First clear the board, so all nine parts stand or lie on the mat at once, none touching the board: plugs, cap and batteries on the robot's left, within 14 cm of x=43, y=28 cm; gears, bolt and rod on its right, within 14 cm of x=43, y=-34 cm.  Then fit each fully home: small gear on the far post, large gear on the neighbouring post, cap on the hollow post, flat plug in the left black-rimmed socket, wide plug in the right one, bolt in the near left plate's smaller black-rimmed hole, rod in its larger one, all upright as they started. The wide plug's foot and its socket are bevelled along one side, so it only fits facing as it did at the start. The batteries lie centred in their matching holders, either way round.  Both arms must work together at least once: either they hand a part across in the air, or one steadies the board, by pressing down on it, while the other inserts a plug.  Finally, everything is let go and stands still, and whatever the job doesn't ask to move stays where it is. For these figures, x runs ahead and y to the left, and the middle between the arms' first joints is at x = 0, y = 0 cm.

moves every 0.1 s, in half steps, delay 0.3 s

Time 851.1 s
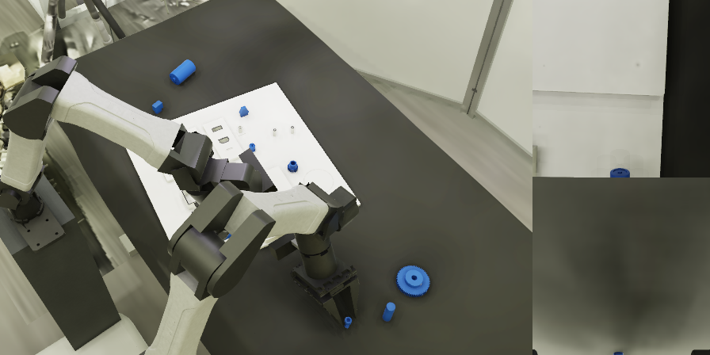C554 R536766363527589463583498556028 L478759405530594517547501412011

R498438515506500494500 L504466580500500494490
R505440522508500491500 L502476558
R504442541517506493500 L497482558501502496490
R499448549520512498500 L495486563
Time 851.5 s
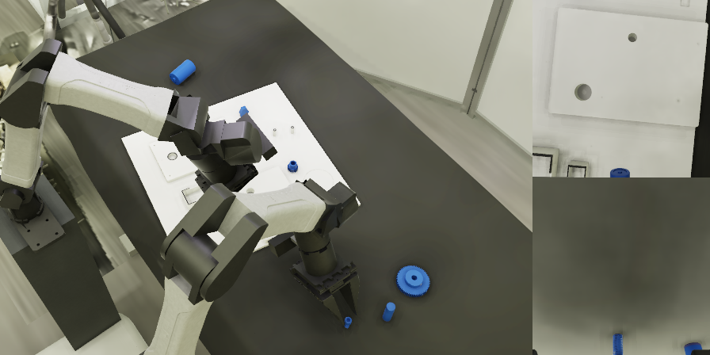C554 R535762363528589463583497556028 L479751418531593518552499415011

R493452559525518500500 L489488573499500498490
R495464550523516499500 L489488560
R488482550521518502509 L491488559502502499490
R482494550519520507509 L493488563502502499490
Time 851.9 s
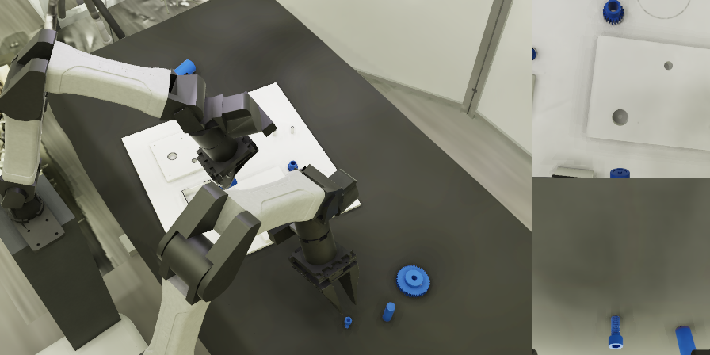C554 R535756366526590466584496555028 L479750430532593518554498416011

R481498558522524510505 L494488573501502497490
R486498550519520507500 L496486560
R485498551521520506500 L496486562503502497490
R481496552521522508500 L498486566501502497490
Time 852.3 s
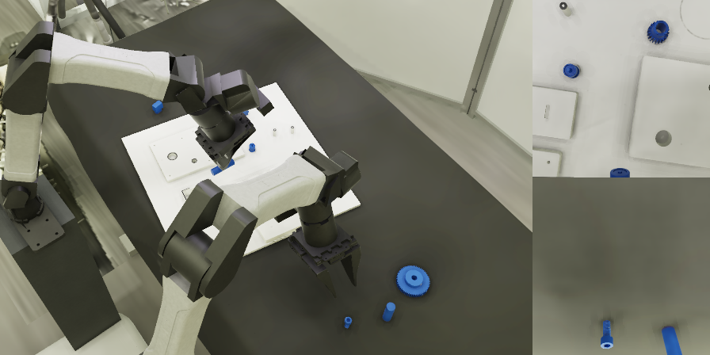C554 R533753373522594472587494548039 L477750441531593519556499417011

R479496559522524510500 L501486575501502497490
R484496549519520507500 L505486563
R482498550519520507500 L510488564503500497490
R481498552519520507500 L508496567
